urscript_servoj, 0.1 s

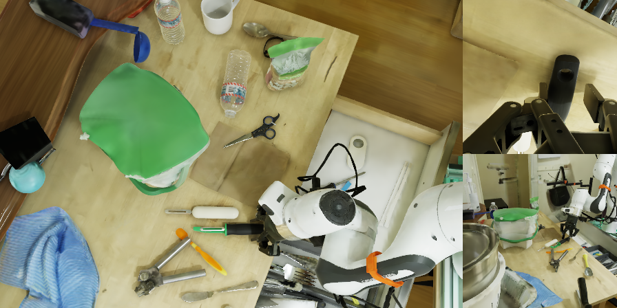R joints -6 11 7 -140 15 175 -22, 588 6 20, 42 6 -91, -14 99 0, 42. Camera 614 158 1310, 4 -25 -97, -99 -11 -1
servoj([-0.0976, 0.1852, 0.1260, -2.4449, 0.2631, 3.0614, -0.3872])
rq_move(132)

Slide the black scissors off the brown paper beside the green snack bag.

servoj([-0.0973, 0.1785, 0.1265, -2.4475, 0.2639, 3.0584, -0.3867])
rq_move(134)
